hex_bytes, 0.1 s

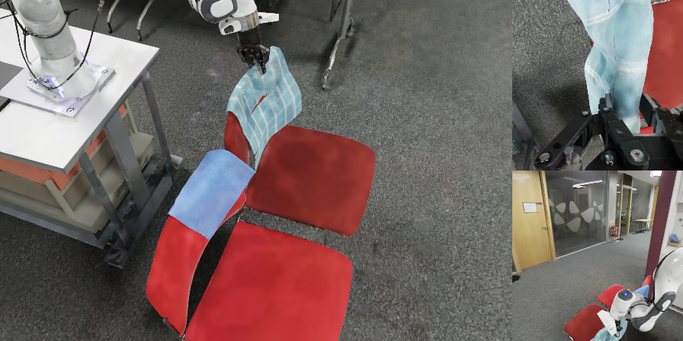R 10 944 1143, 23 95 -19, 79 -30 -53, 38. Camera 1705, 0 80 60, 100 0 0

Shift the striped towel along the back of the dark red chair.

81F8038068057FE813FFF
